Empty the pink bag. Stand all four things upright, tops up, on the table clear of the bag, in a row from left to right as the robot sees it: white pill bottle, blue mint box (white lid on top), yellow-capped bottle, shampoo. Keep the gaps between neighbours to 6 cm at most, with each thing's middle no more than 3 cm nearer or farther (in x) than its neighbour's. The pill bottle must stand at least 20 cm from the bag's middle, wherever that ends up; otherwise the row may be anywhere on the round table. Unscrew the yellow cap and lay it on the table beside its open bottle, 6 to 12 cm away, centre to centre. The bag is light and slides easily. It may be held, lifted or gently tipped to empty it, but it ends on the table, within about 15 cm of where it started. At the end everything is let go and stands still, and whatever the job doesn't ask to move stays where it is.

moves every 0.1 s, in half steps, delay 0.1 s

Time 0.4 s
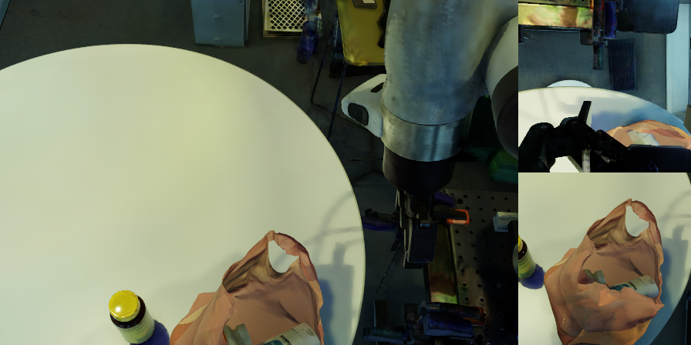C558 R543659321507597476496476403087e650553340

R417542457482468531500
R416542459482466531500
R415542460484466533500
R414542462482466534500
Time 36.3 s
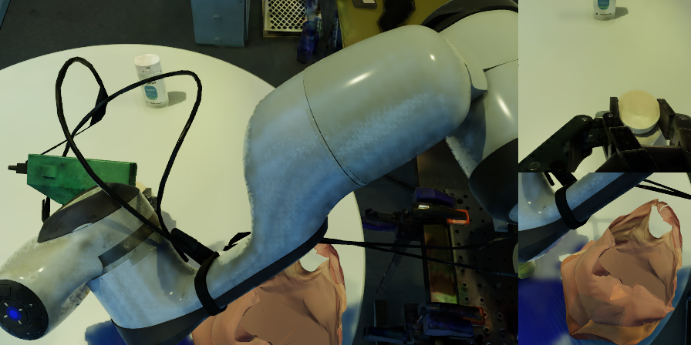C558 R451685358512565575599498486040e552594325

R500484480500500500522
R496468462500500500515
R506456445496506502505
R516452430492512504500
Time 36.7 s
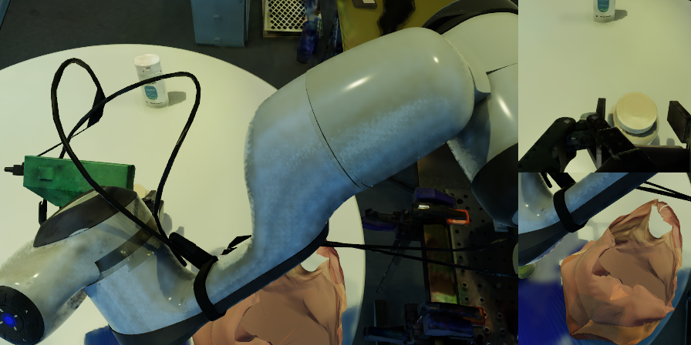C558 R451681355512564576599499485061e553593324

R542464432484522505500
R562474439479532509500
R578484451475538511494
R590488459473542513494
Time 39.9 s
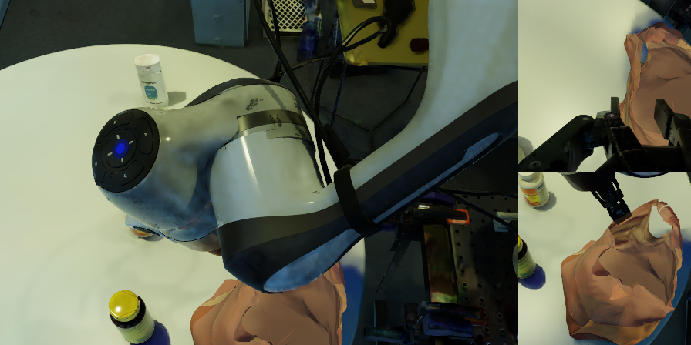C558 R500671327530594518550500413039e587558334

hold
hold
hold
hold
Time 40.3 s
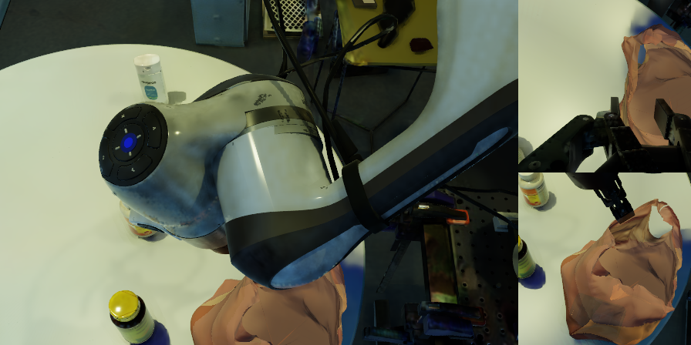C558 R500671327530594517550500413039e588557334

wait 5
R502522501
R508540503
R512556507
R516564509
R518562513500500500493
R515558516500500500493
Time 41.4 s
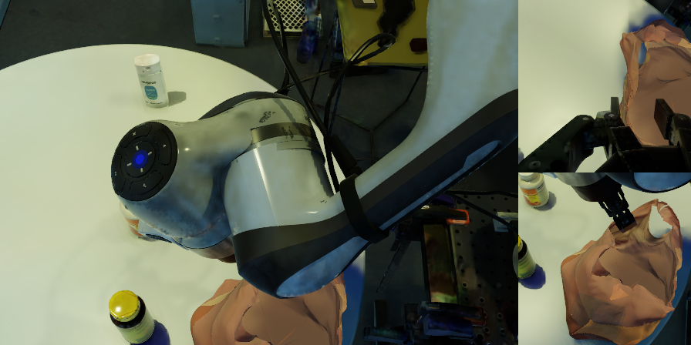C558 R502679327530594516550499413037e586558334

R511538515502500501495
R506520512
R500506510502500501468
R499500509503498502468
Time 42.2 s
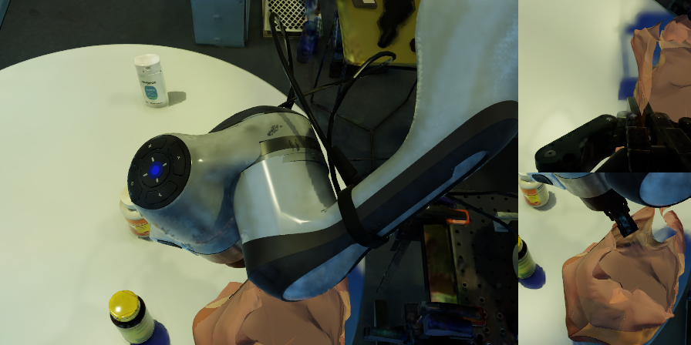C558 R503684328530594516549499413006e585558335

R511496518483498513493
R519494521475498517493
R527492524467498521493
R533492526462498524493
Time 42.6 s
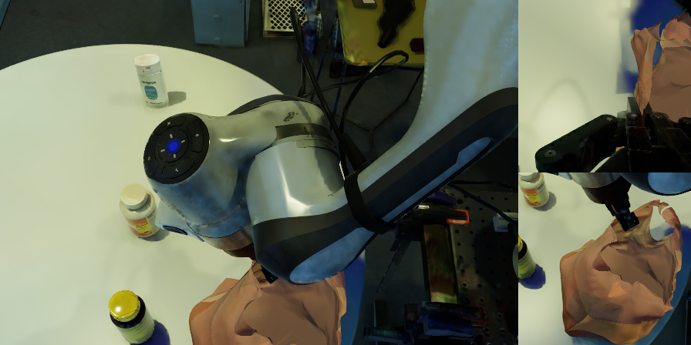C558 R503685331523597508549495413006e589557337

R536494526458498527493
R536496526458498527493
R535500523460496528494
R532502521463496527494
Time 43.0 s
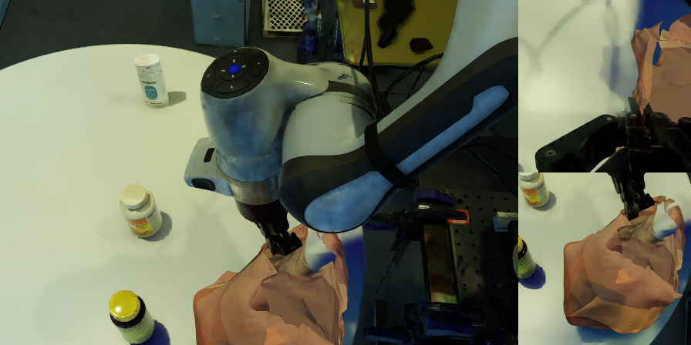C558 R507686336510599488550484415006e597553340

R528502516467496525494
R523500512469496522494
R517496507477496518494
R512492504482496514494
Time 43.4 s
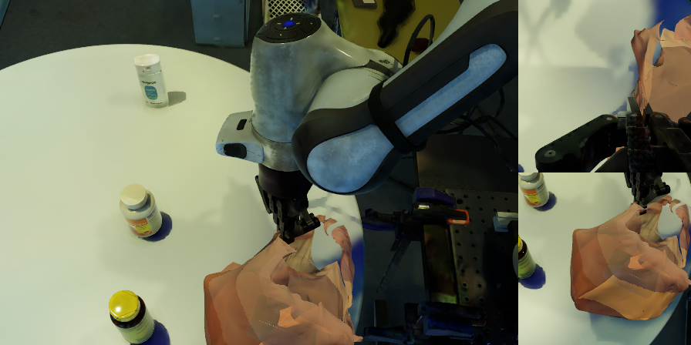C558 R510688339500596472552476418006e602552342

R506490499490496510494
R502488494495496506494
R490488490503496500494
R482488487512496494494
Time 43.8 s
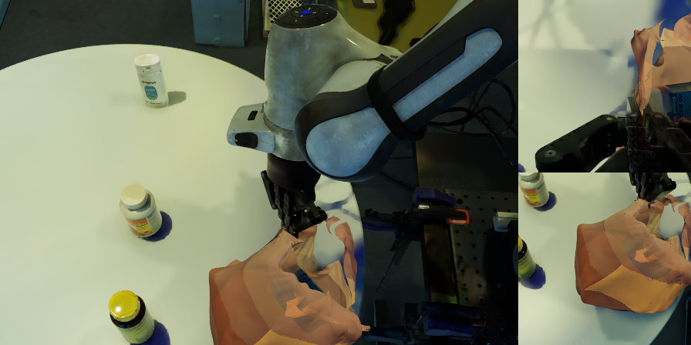C558 R511688340498595470553476419006e603551342

R471484482522496487494
R463480473530498480494
R454478464534498473494
R450482463537500470494
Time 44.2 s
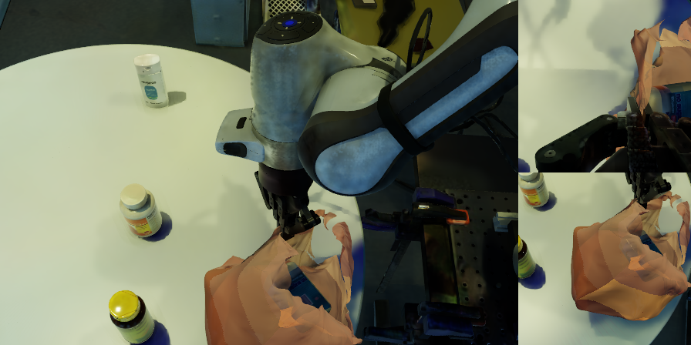C558 R508685338505599484552484416006e601552341

R449488468537500470494
R451494472534500470494
R457500478529500474494
R462502484524502478494
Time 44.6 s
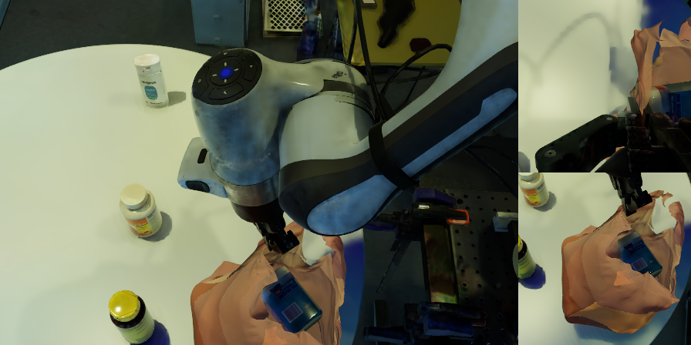C558 R503683334517599501551492414006e594554338

R467504488521502481494
R468502489519502484494
R473500490516500485494
R476500485516500485494
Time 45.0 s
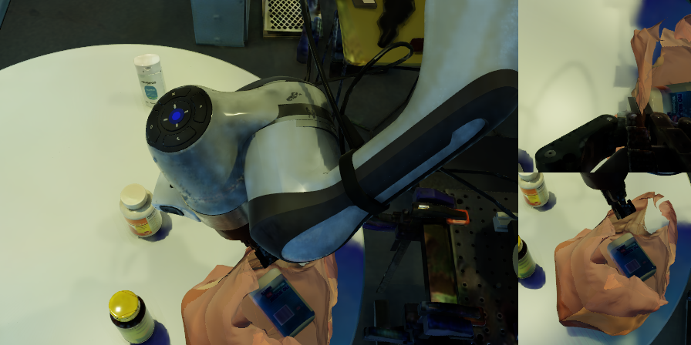C558 R500684333523597510550497413006e587558336

R480498483516500485494
R485498487514500488494
R488498489510500490494
R490498493506500492494
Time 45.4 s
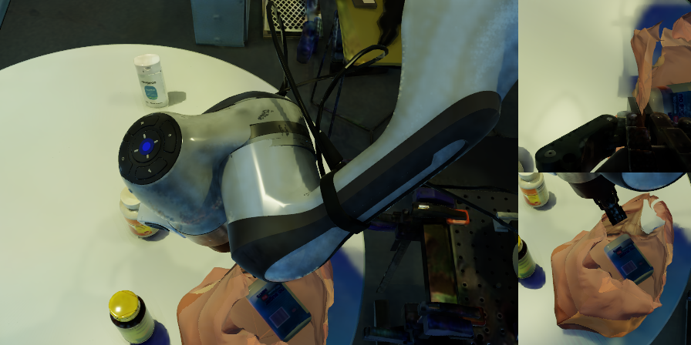C558 R498684332527595515550500413006e583560335

R494496495505500494494
R495496496504500495494
R498496496504500495494
R496496495
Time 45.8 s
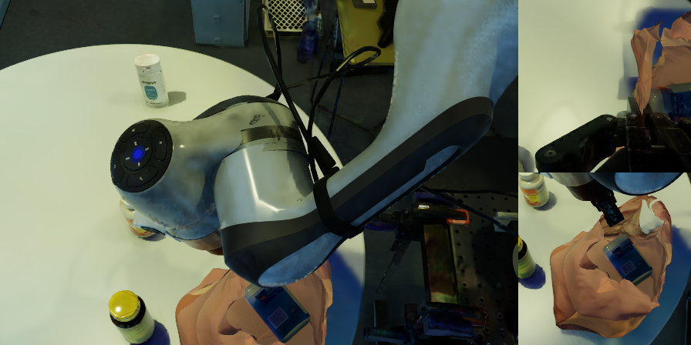C558 R498684332529594516550500413006e582561335

R496498495
R498500496
hold
hold
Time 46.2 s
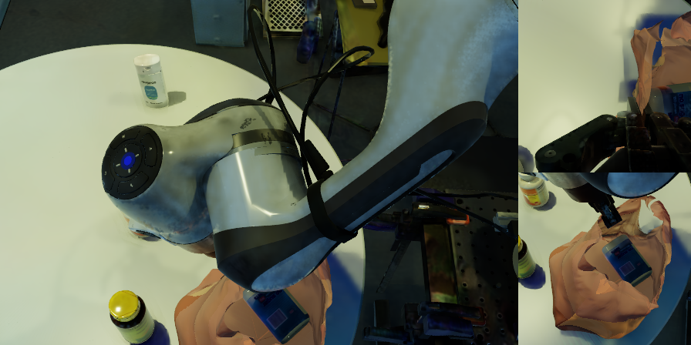C558 R497684331530594517550500413006e581561334

hold
hold
hold
R502498501500500500534
R502498501500500500534
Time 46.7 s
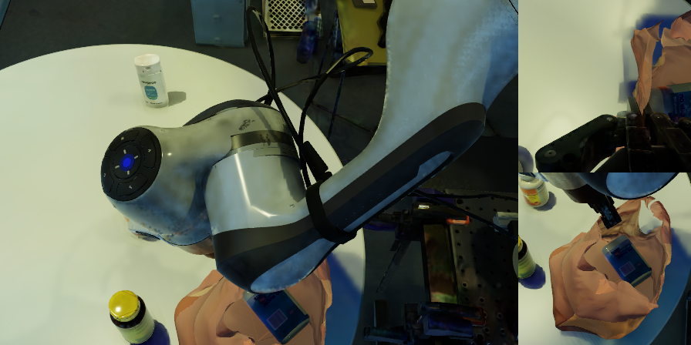C558 R497684331530594517550500413008e580561334

R495472496500502500532
R490446493499502502523
R501438496501512506517
R516438499502522511508
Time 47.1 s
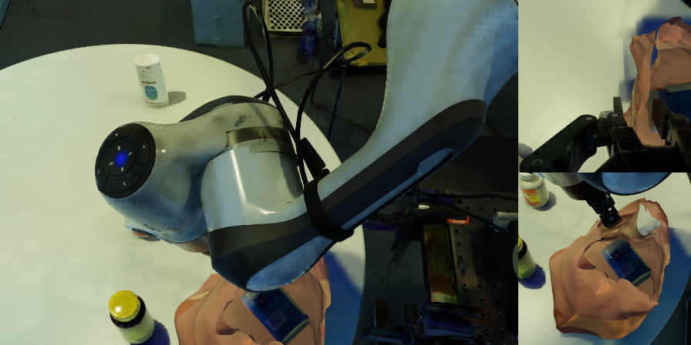C558 R496680331530594518549501413041e582561334

R538448506502532514500
R556456509503540517500
R569466511501546518506
R573472512502548521506
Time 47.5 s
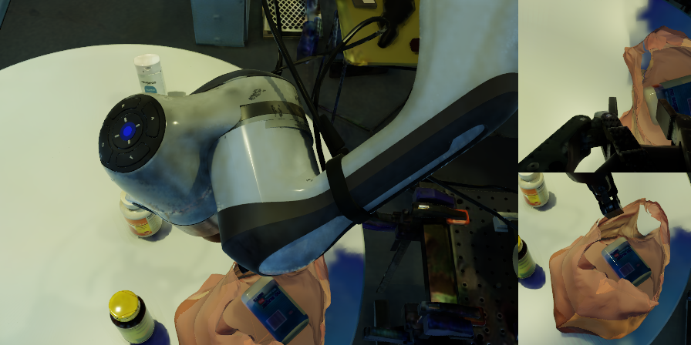C558 R499673333527595517533508406044e589557335

R567480507501550526509
R560486502501550526500
R554492495500552527509
R549496491500552527500
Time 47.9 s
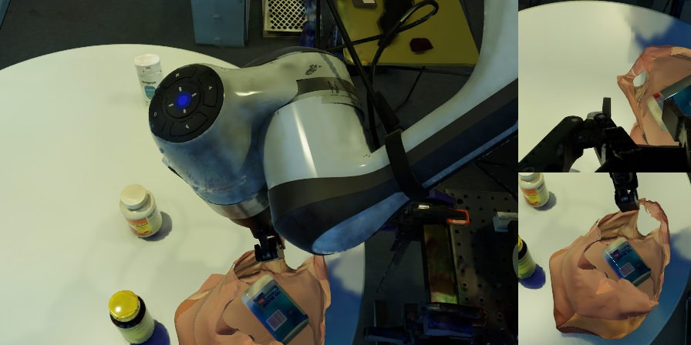C558 R506669334521596516508515401053e599553336

R541500488500552527508
R537500483500550527500
R529504477501550526508
R526504472501550526505
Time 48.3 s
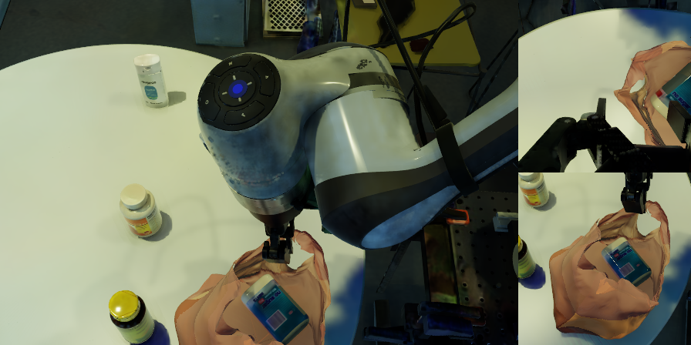C558 R510669333514598515481518403062e607550337

R519508467501550526507
R516510465501550526500
R508516461503550527505
R503520458504548525500
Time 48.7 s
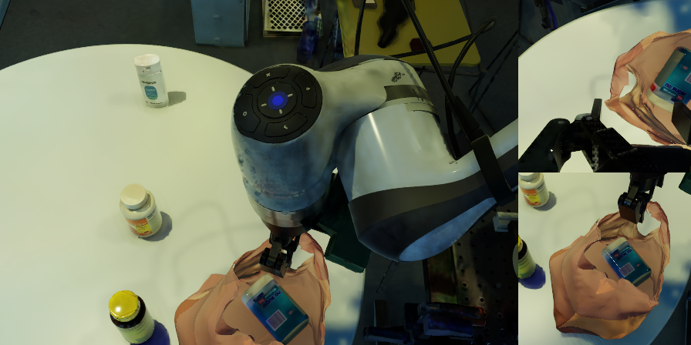C558 R511670329507599515455516412070e611550336

R494524454505546524500
R489526455505540521500
R485526459503534520500
R483528465501528516500
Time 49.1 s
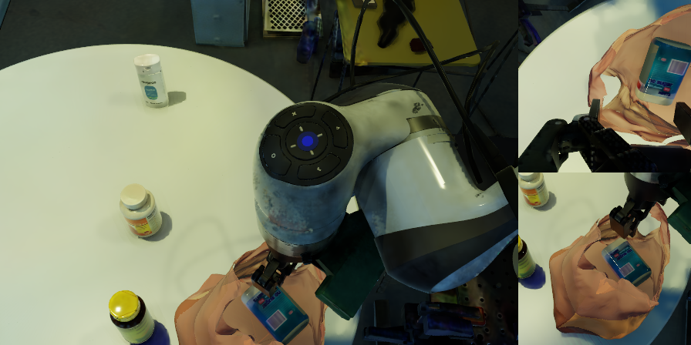C558 R510672322501598518436514425072e611550335

R484526471501522513500
R488524476500518510500
R487520478500514507500
R485518479500512507500
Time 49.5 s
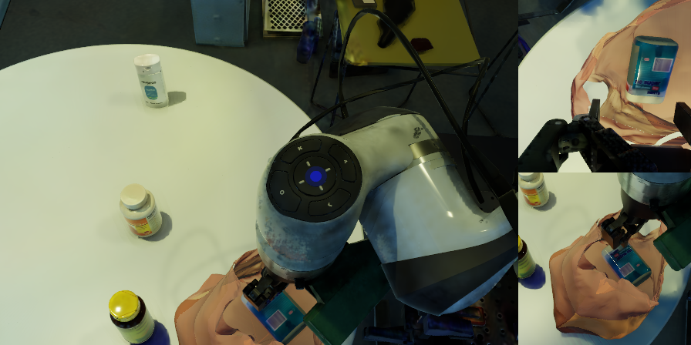C558 R508675319498598519427512432072e608550334

R484516478500510507500
R484516478500510507500
R484514481498508506500
R488512486499506504500
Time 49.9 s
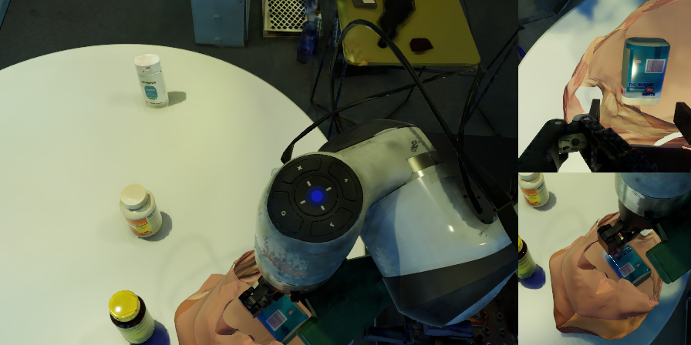C558 R507676317497598520423511437072e607550334

R490508490
R490506493
R493506492
R493506492
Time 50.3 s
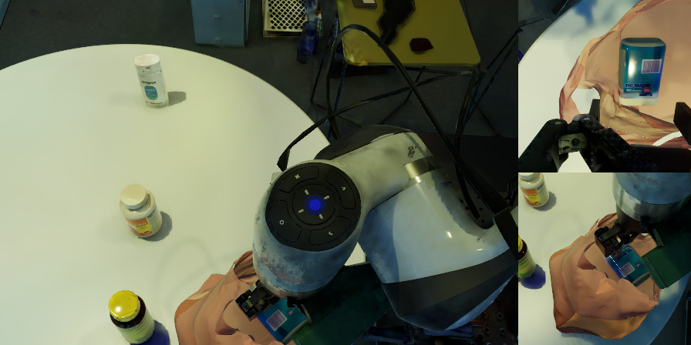C558 R507677316497598521422510438072e606551333

R495506494
R496504495
hold
hold
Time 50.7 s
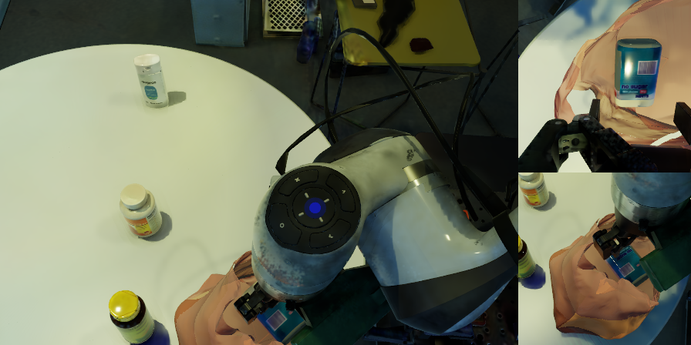C558 R506678315496598520422510438072e605551333

hold
hold
R498522503496498502500
R496546505495496504500
R497568508492496504500
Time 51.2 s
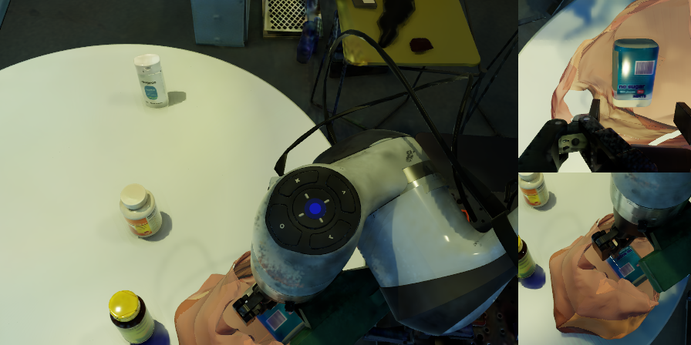C558 R505679315494598519423508437072e604551333

R501584513492496504500
R501586516492496504500
R500580517493496502500
R499572519493498502500
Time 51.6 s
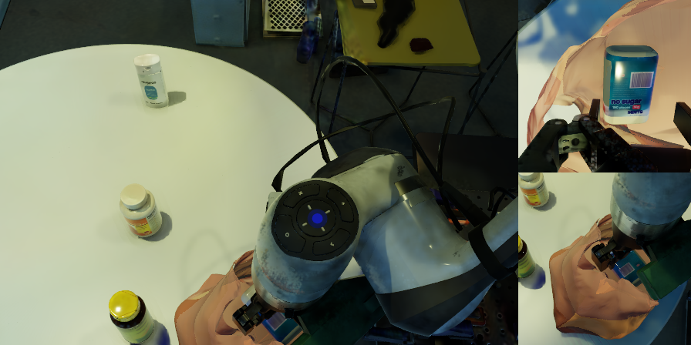C558 R504691315492599515424503435072e597553333

R499564519
R499558519
R500554517
R501538516
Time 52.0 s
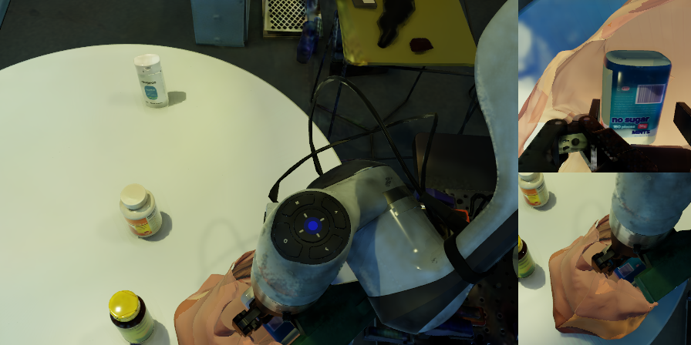C558 R503700316491599513425502434072e591556333

R501522513
R502508511
R500498510
R500496510500500500460
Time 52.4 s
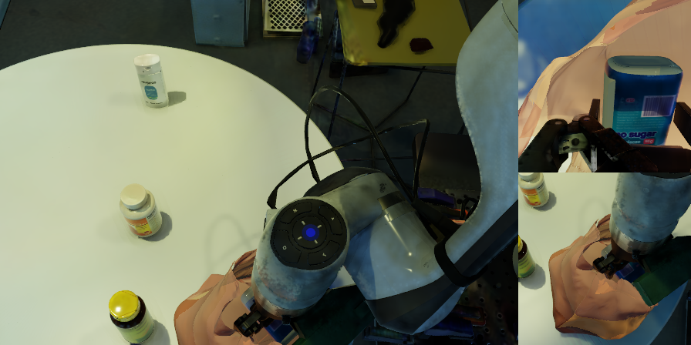C558 R504703316491599513425502434072e588557332

R500498510500500500460
R500498510500500500460
R501498508500500500460
R502494504491500509460
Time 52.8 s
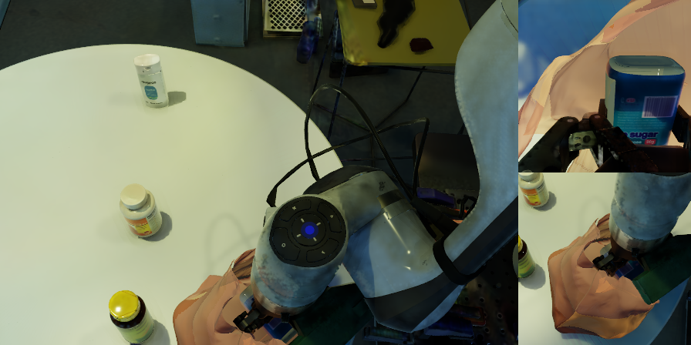C558 R503703317491599513424502435059e588557333

R504488501484500515460
R512482501477498521460
R522474501476498522490
R526458499483498517490
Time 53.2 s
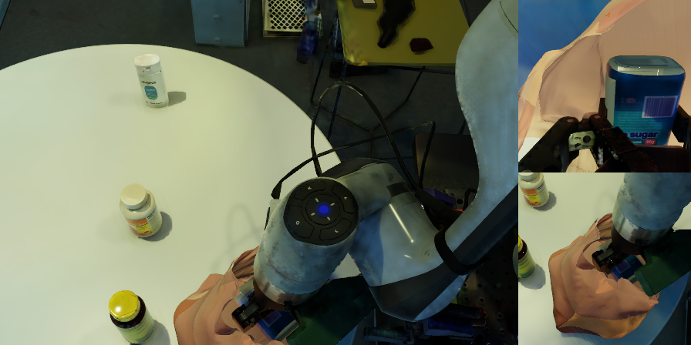C558 R501702318482598504424489435059e590556334

R526444494490498510490
R526434492496498505490
R523428489
R526430492502498501490
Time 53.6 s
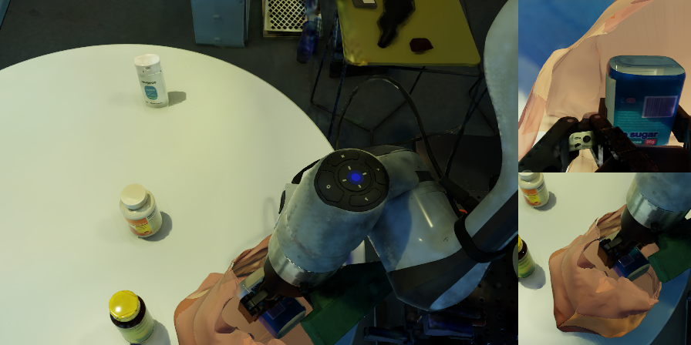C558 R502695317476597500425482436059e596553336

R529432494
R528434496504500498490
R529436494
R528432496504500498490
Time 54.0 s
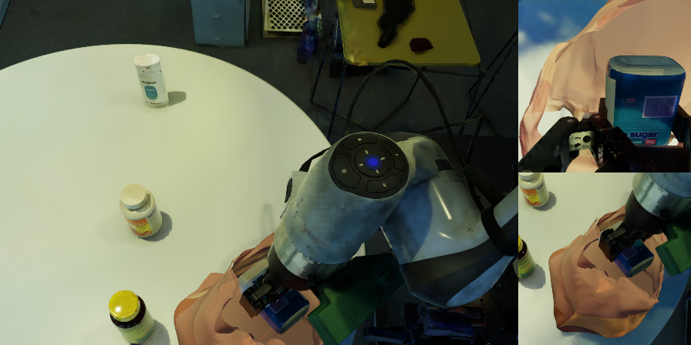C558 R503686317475597502426482436058e605551335

R529430494504500498490
R528424498507498500490
R527420500506498502490
R526440499
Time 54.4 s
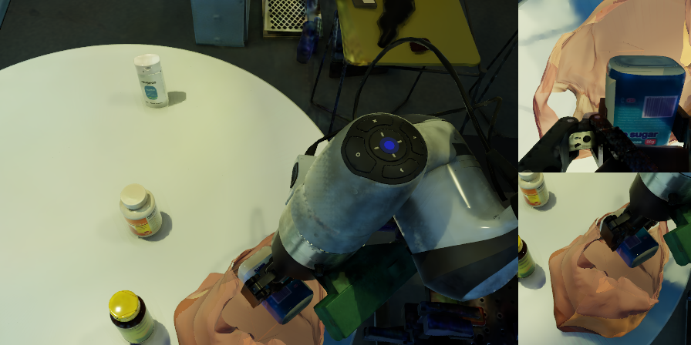C558 R503676317473596505426482435058e613549335

R525464496
R525486493
R524498491
R521502491
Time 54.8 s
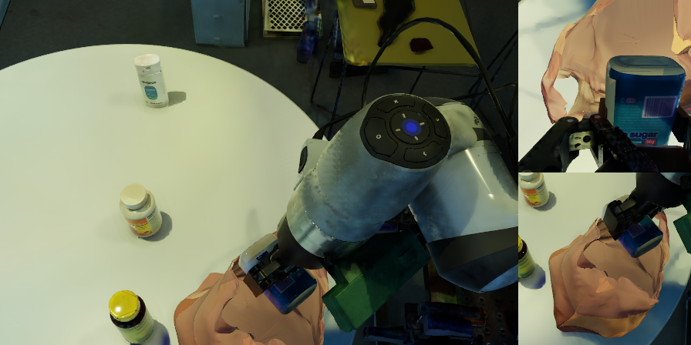C558 R504672318471596506426482435058e619549335

R520500490
R517498490
R511496491
R506494495
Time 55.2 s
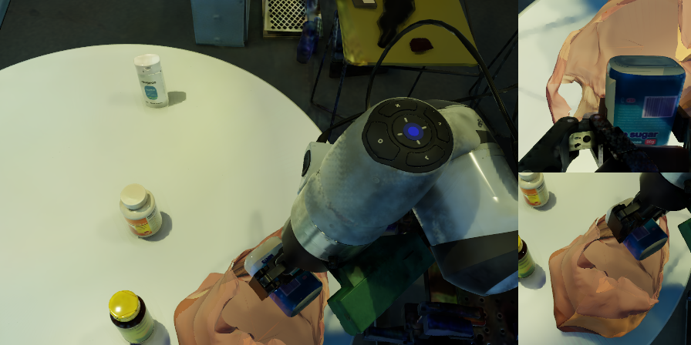C558 R506672317473596506426483434058e620549335

R503496500
hold
hold
hold
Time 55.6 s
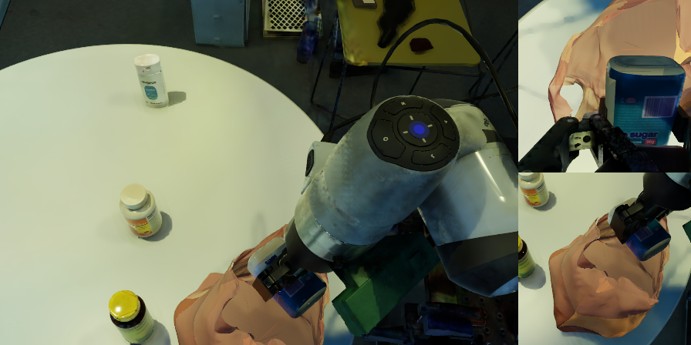C558 R507671317473596505426483434058e621548335

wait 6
R493474512501496498490
R488446523501492498490
R479438549502486497490
R469438569502482497490
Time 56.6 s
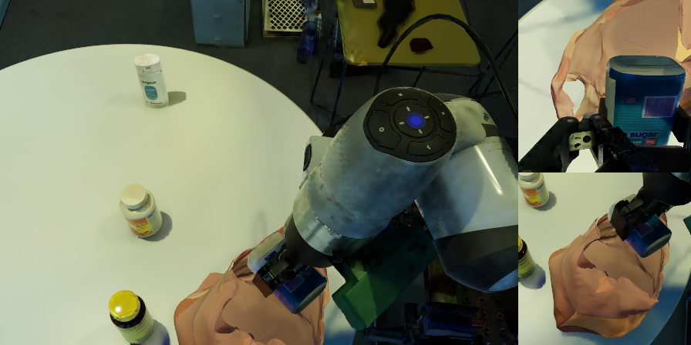C558 R506668319474597505428484432058e622548336

R465450581504478495490
R463474587502476494490
R461492588503476492490
R458508591503476492490
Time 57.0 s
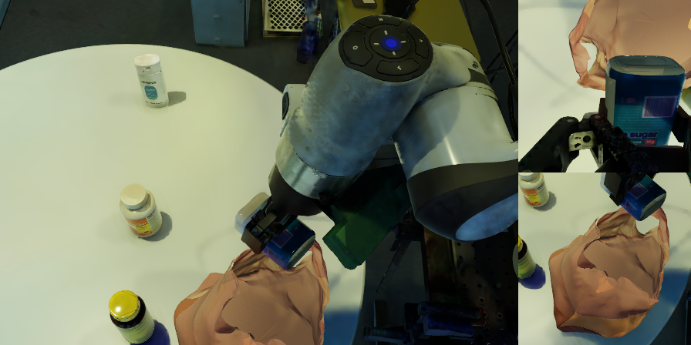C558 R502662332476597503437486424058e623548338

R463512567502482494490
R461530563502484494490
R460544562504484495490
R456556570505482494490
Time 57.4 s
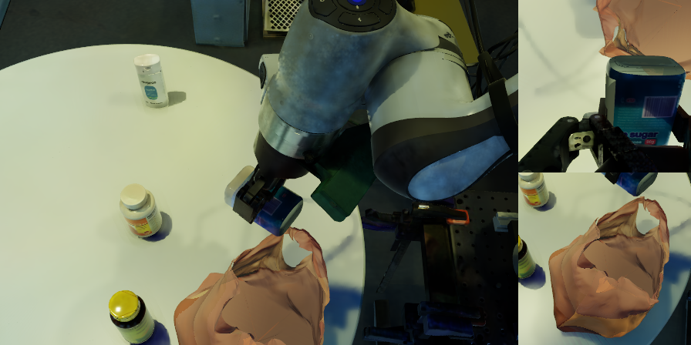C558 R499664342478598502444489418058e619549340

R460546558502488497490
R460560548501490498490
R462572539503492500490
R464586538503492500490
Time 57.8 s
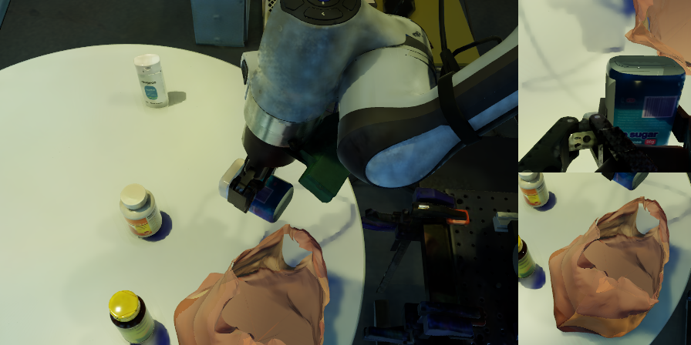C558 R496672349481598501449491415058e610550341

R468572531502494501490
R470578528
R472582524503496502490
R473592523
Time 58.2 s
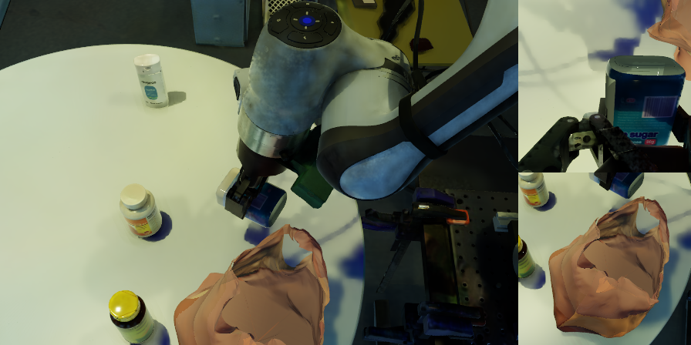C558 R495683352482598500451491413058e601552341

R476574519
R477580518
R476584519
R477566518
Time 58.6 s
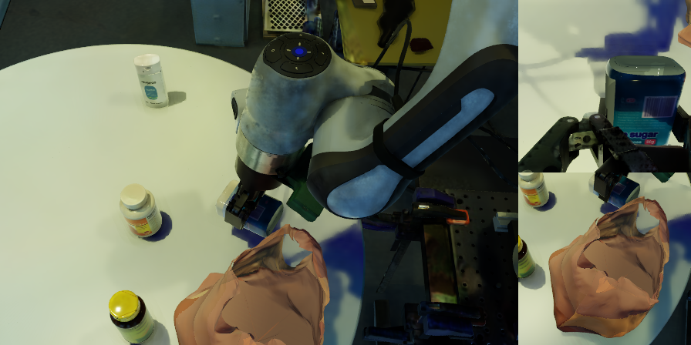C558 R494694353482598501452492413058e593555341

R478562513
R479556509
R479540505
R480526503
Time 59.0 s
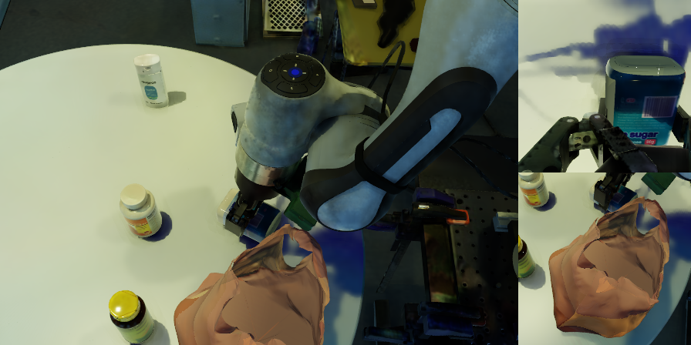C558 R494702355482598502451493413058e586558342

R480514503
R480506503
R483504503
R486506502
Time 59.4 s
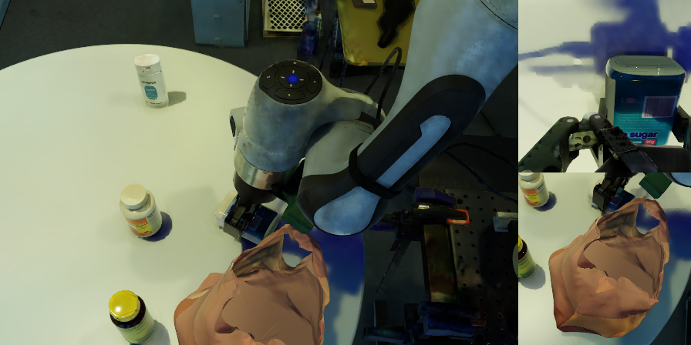C558 R493703355481598502452492413058e584559342

R492508501
R496506502
R498502499500498500514
R500498500500498500514
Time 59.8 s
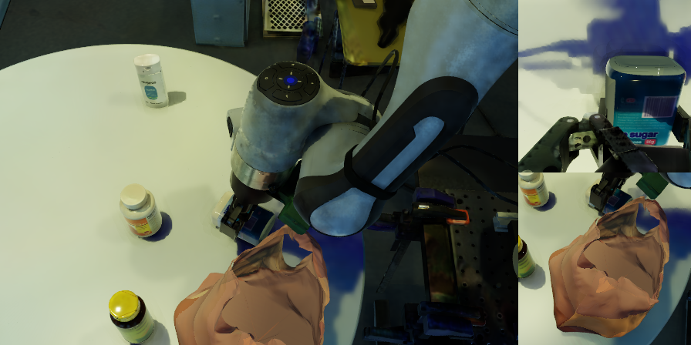C558 R492704355481598502452492413058e583560342

R503494500493498485514
R506492499487498471509
R506490499481498459500
R500488500479498455500
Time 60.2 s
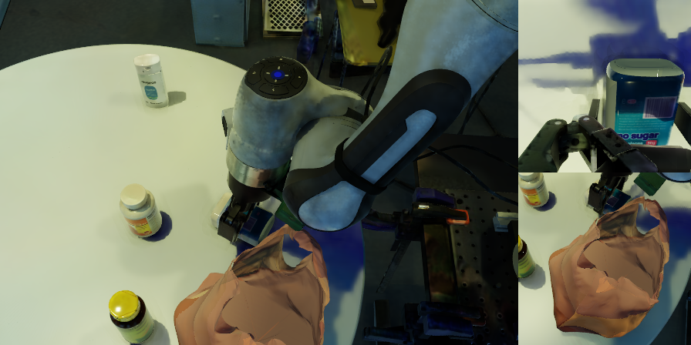C558 R493704355491599497452493413073e582560344

R500492500478498452500
R500498500478498449500
R500502497478498449500
R498506499478498449500
